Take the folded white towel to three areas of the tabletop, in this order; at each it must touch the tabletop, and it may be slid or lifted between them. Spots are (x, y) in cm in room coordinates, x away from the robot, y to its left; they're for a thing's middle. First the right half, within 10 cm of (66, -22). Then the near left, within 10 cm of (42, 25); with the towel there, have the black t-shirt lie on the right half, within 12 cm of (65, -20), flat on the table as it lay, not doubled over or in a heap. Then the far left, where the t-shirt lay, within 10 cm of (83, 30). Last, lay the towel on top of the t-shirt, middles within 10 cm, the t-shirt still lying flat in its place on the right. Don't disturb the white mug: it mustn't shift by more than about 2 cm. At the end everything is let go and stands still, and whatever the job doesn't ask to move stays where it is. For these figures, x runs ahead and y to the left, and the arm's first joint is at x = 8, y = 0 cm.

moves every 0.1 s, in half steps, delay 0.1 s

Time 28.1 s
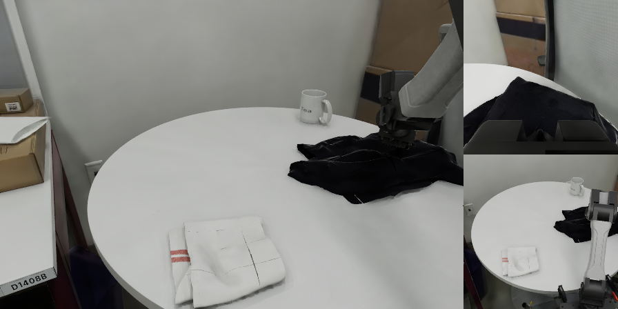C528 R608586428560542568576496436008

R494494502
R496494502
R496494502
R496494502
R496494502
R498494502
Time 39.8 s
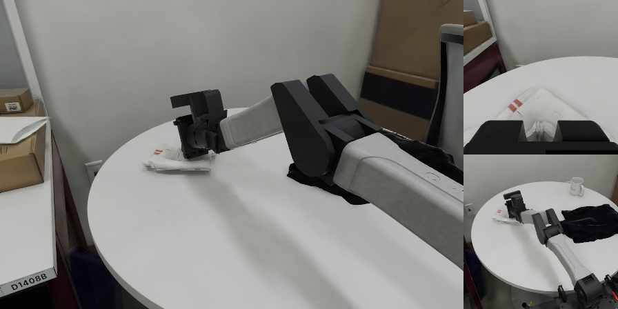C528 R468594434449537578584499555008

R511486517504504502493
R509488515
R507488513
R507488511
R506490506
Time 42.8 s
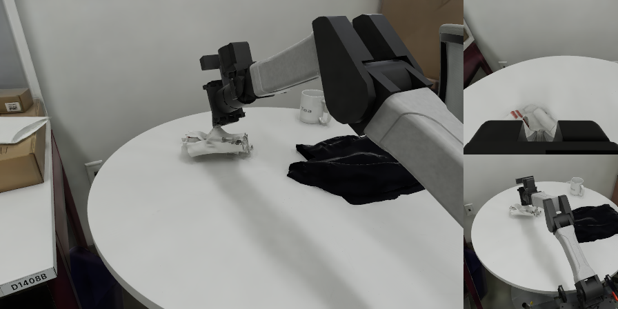C528 R492574438462549578590499544008

R623374513496522502493
R636404510494526502493
R642424509492528503493
R644438505490528503493
R642448505490528503493
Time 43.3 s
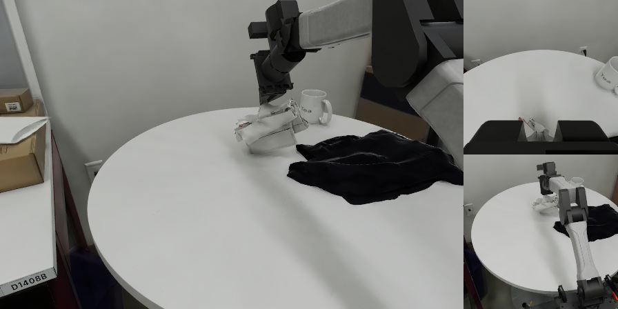C528 R527562440482562576597499524008

R638450502492528501493
R636444504494528502493
R626440501496524502493
R622440501500522504493
R613462486496516504493
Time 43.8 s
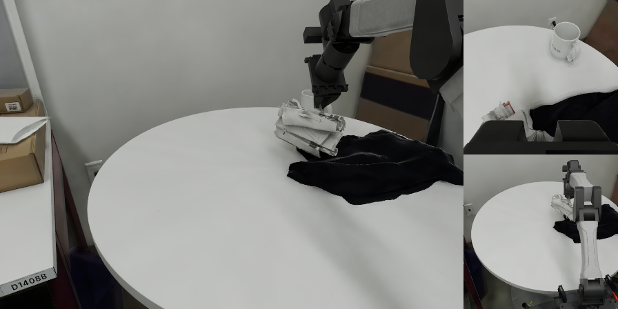C528 R560565436499575567600498504008

R606480472492512503493
R597488463490508503493
R592496453486506503493
R580498456490502503493
R569498465494498504493
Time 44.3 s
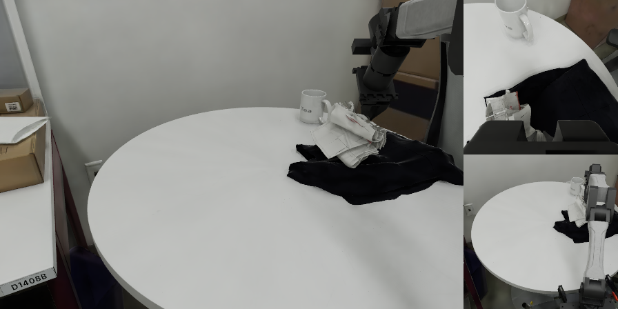C528 R586573427508584554599497490008

R556494472500496504493
R550494480504496504493
R537490485506496504493
R531486490506494502493
R512472501508492503493
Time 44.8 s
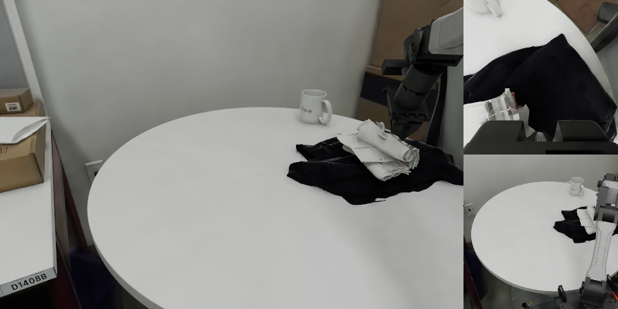C528 R600581419508587548599498486008

R499462508510492501493
R491460511510492501493
R491460513510494501493
R491460513510494499493
R491460513510494499493
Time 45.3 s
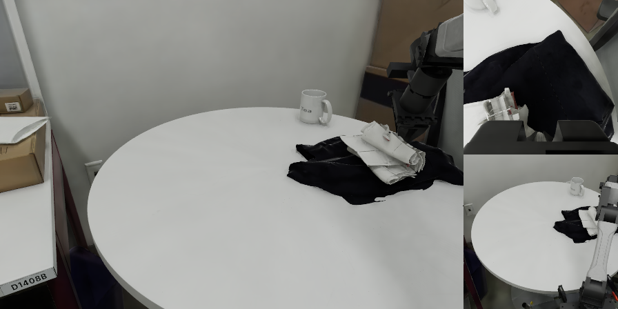C528 R601581418507587548599499488008

R491462511510496501493
R491472509508496501493
R492486505
R492500501
R494508500
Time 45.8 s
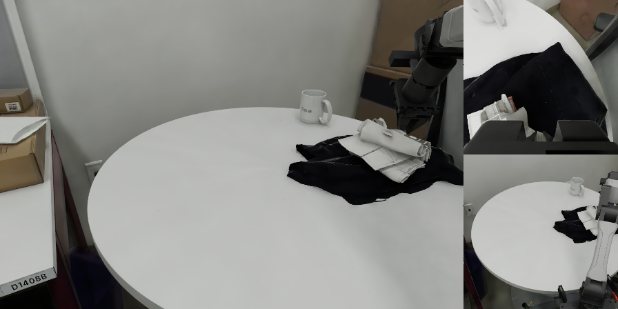C528 R600576420507585552599499489008

R496506500
R498506500
R498506500
R498506500
R498504500
R500506500
R500506500
R500504500
R500504500
R500504500
R500504500
R497508518502500500493
R493510538504500500493
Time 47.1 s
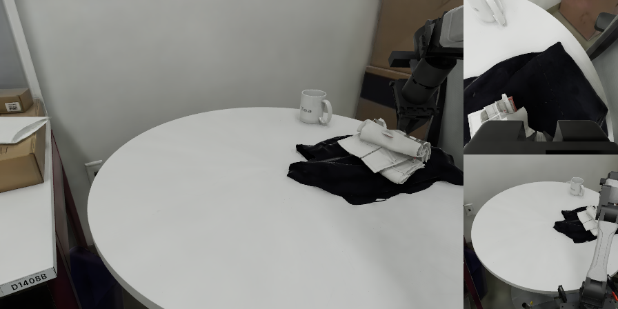C528 R600576420506585552599499489008

R490514555508500499493
R485520563508500501493
R485524541
R490522521
R493518510
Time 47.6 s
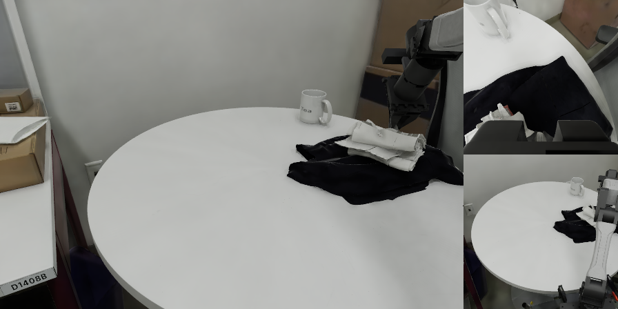C528 R599576428506582557600499491008

R495514508
R495516508
R496518506
R496516504
R496512502
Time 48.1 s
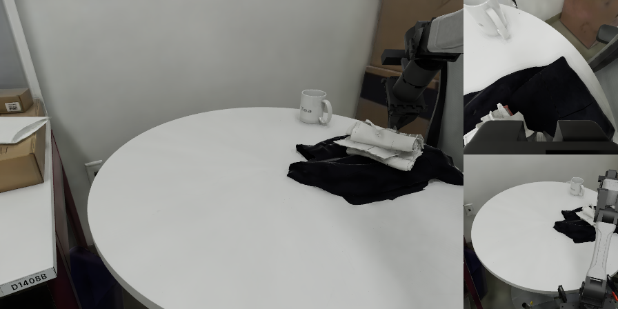C528 R599577429506582557600499490008

R498504502
hold
hold
hold
hold
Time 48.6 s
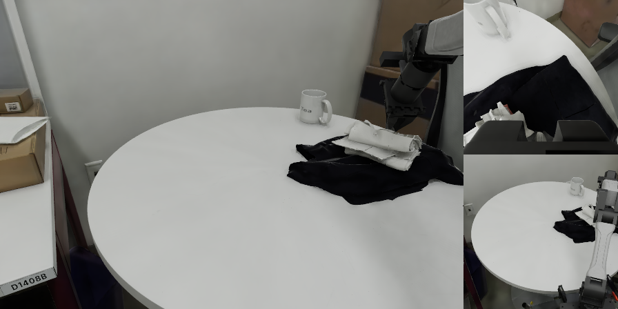C528 R598578429506582557599500490008

hold
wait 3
R500500500500500498540
R500500500500500498540
R500500500500500500540
R500500500500500500538
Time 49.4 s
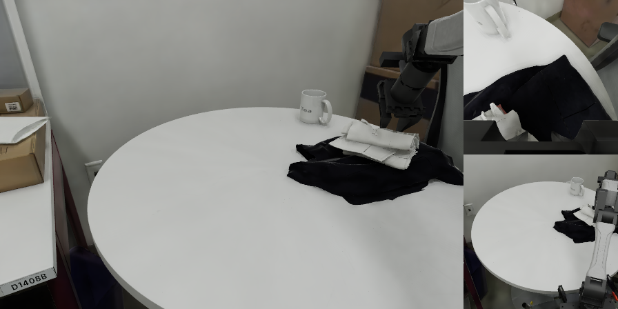C528 R598578429506582556599500490045

R500500500500500500520
R500500500500500500509
hold
hold
hold
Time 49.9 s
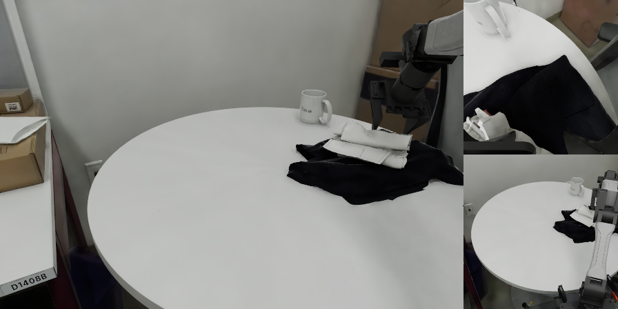C528 R598578429506582556599499490074

hold
hold
hold
hold
R500486500
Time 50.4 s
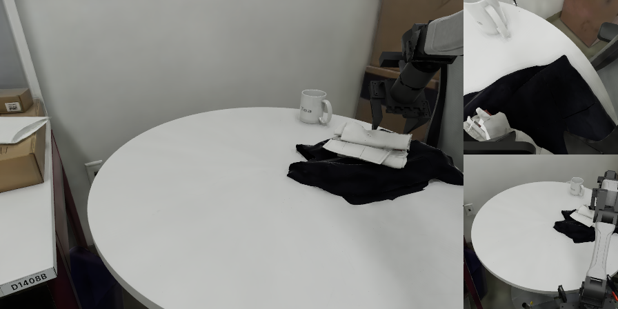C528 R598578429506582556599499490074

R502470500
R502444500
R502424502506500498500
R501402492510500499500
R500382480512500497500
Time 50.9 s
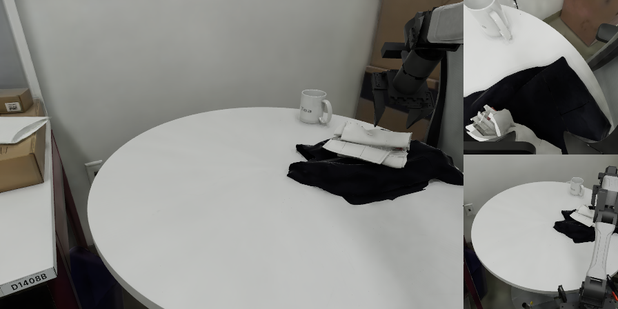C528 R598572428506583555599500490074

R496376444512500497500
R494370413512500497500
R492392389508500499500
R493424381
R494456399502500498500
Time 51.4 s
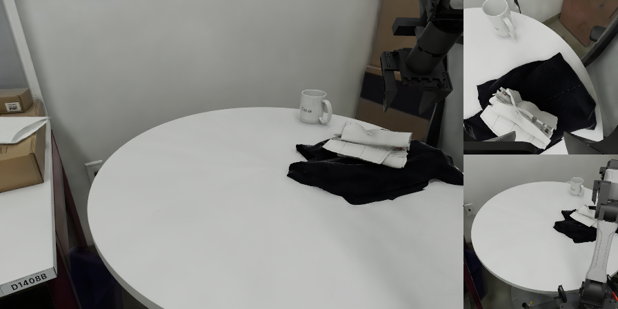C528 R596558415506582556599499490074

R500472420498500500500
R505478454
R510476473
R509472481
R509470483506500498500
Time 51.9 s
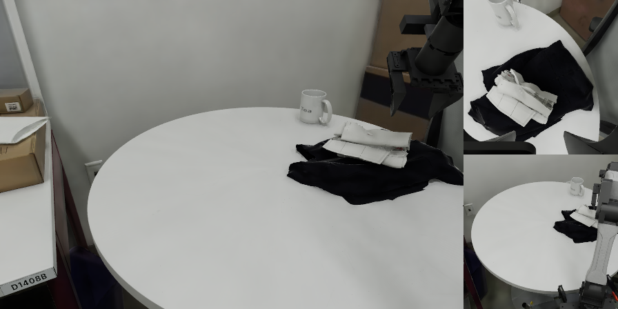C528 R594557404506584554599500489074

R509470483506500498500
R509470483506500498500
R509470491506500498500
R504480496
R500494498
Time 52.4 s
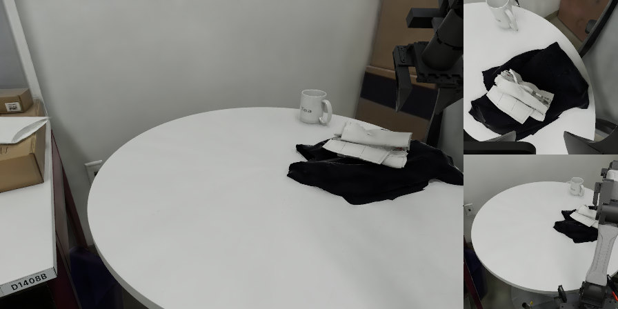C528 R595552403507582556599499488074

R498504498
R498506498
R498504500
hold
hold
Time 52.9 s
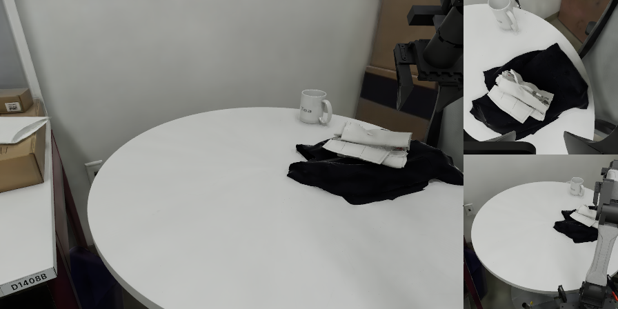C528 R595552402507583556599499489074

hold
hold
hold
hold
hold
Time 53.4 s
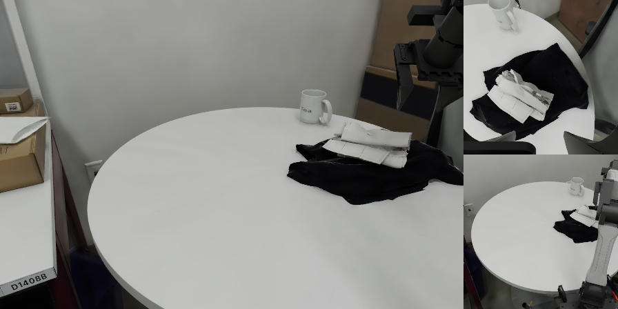C528 R595552402507583556599499489074

hold
hold
hold
hold
hold
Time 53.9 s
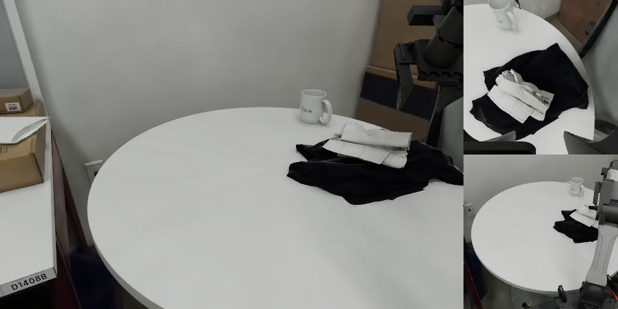C528 R595552402507583556599499489074

done
